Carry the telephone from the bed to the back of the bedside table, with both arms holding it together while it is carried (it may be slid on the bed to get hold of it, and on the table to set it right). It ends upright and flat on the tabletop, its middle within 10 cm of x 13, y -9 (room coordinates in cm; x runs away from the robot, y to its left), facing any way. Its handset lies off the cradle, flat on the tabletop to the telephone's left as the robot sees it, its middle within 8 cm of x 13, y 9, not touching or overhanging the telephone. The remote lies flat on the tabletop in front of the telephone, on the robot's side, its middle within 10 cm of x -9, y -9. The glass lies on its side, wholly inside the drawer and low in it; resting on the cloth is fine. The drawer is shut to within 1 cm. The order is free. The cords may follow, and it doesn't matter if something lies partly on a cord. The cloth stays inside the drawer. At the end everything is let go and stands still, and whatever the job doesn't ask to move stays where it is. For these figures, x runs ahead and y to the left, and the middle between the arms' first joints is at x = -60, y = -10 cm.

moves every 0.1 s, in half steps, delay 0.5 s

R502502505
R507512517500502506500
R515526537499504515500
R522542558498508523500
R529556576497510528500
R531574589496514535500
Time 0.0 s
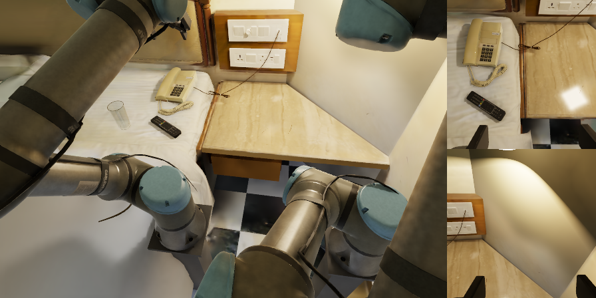C547 R569542394533555577594489467087 L454585440509588547598500483087

R534592597495518540500
R532612604493520544500
R531630606492522548500
R525648606491526552500
R519666599487530555500
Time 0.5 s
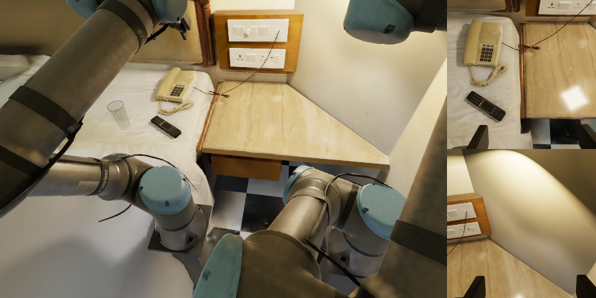C547 R573550405528560574593503463087 L454585440509588547598500483087

R510680588485534556500
R502692575483536555500
R492700561480538557500
R481706544477540555500
R468706525475544555500
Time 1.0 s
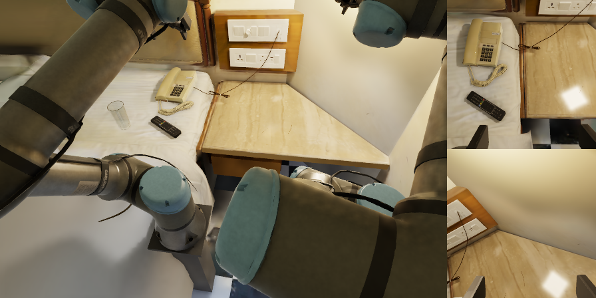C547 R580579428516573566578532446087 L454585440509588547598500483087

R458704507474546552500
R451696489472546552500
R444686472468544548500
R438674458468544544500
R435660444467544540500
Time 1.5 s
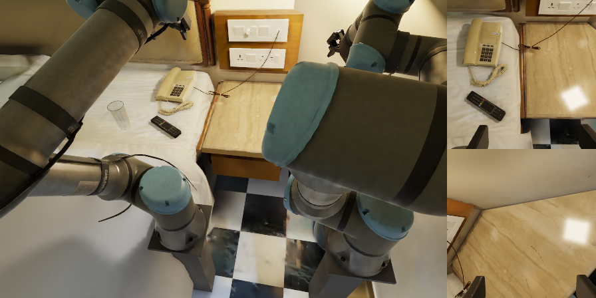C547 R579624443498586552538549421087 L454585440509588547598500483087

R433642437466542537500
R435622431467540533500
R437604430469538529500
R442588429470534526500
R446572435473530522500
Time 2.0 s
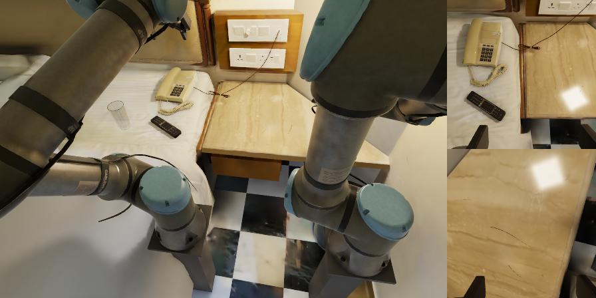C547 R567667438479592535489533406087 L454585440509588547598500483087

R452558443477526517500
R461542453481520512500
R472528465486514510500
R484516478492508506500
R493508491497504503500
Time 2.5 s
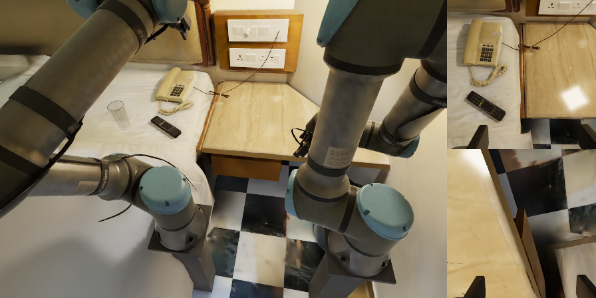C547 R553692423465592520456503410087 L454585440509588547598500483087

hold
hold
hold
hold
R501512498
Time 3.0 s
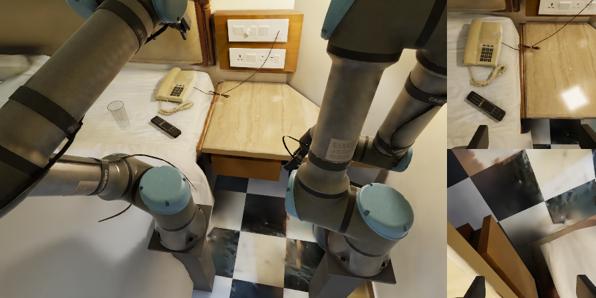C547 R546700414459590514445488417087 L454585440509588547598500483087

R502524494
R503560486500502500500
R504584482500504500500
R503620480498506499493
R503636484500506500493
R501652490500506500482
R501650496500506500489
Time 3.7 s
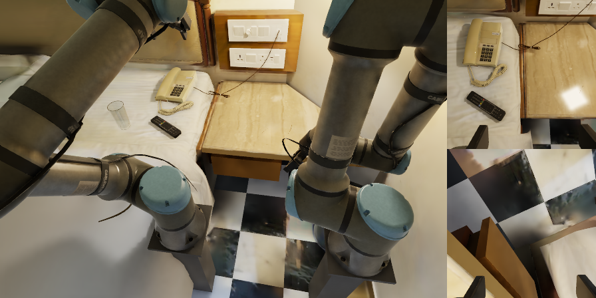C547 R546704413459590514445488417087 L454585440509588547598500483087

R497636514506508502482
R498622531514508503493
R496590560526508505491
R497566577532508505500
R496538592536508506500
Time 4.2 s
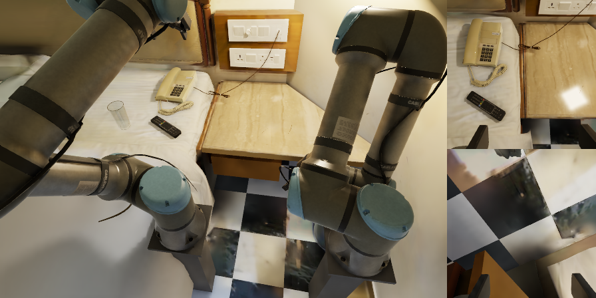C547 R546732410460590516441488420074 L454585440509588547598500483087

R496528592536508506500
R497514571528504503500
R496510547520504503500
R499504521508502501500
R499504510
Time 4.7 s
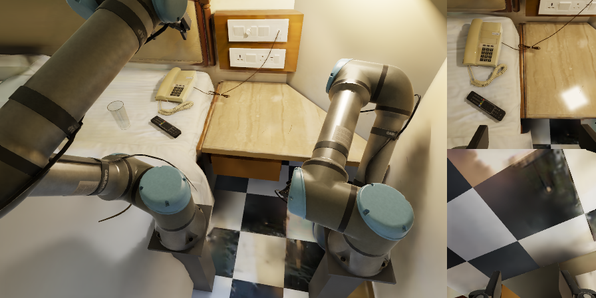C547 R546755422459585533437500423060 L454585440509588547598500483087

hold
hold
hold
hold
R492498506503496503500 L488516504504492501500
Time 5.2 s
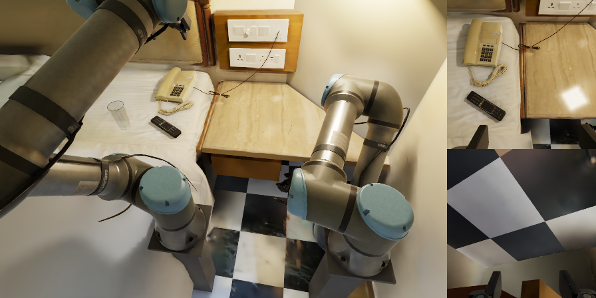C547 R545758434459577549434512426060 L454585440509588547598500483087

R482494509508494507500 L475532510507484505500
R470492513513492513500 L461552516513474506500
R468492514514492513500 L455560520514470509500
R468494514513492513500 L440578526518460510500
R472494514511492510500 L430590531521454514500
R482496498503492503500 L423600533523448512500
R491496484498492499500 L423600533523448514500
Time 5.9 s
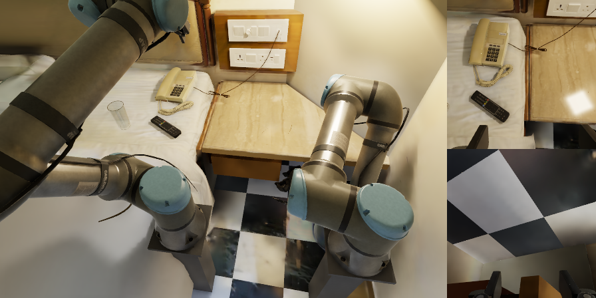C547 R543757436455574550435512425060 L451588442504587550599502489087

R498496470492490493500 L424602531523448512500
R500496470492490493500 L424602531523450514500
R500494458489484490500 L424602531523448514500
R496494444487478489500 L421602532523448514500
R496490427486468487500 L422602530523448514500
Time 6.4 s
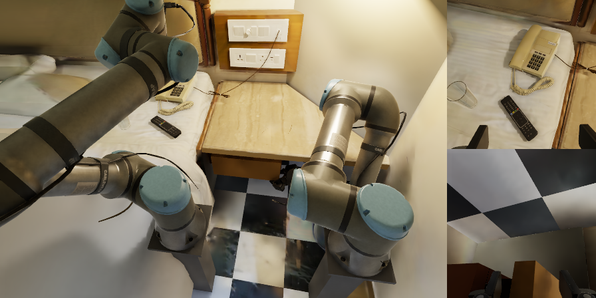C547 R538756438447566553439513422060 L438605447480578559598509520087

R496488418486464487500 L420604530523448514500
R494486413482466490500 L423602528523448514500
R494488413479472493500 L421604528523448514500
R490488414473482499500 L423600528521454514500
R488488413470488502500 L422596530519458511500
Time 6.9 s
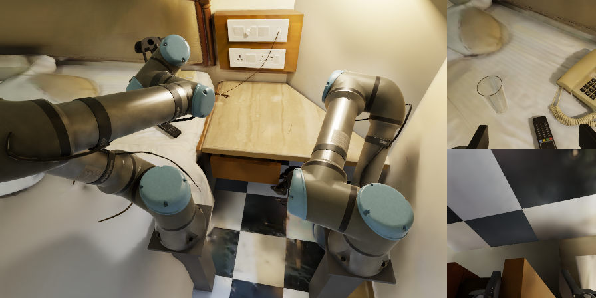C547 R537755430446574542449511415060 L421629455448563557579512560087

R486486413466492505500 L427586528514470509500
R486486413466492507500 L428580524511478506500
R486486413464494507500 L433572523505488504500
R486486413464496507500 L431570523502494501500
R488488424466496505500 L447552518
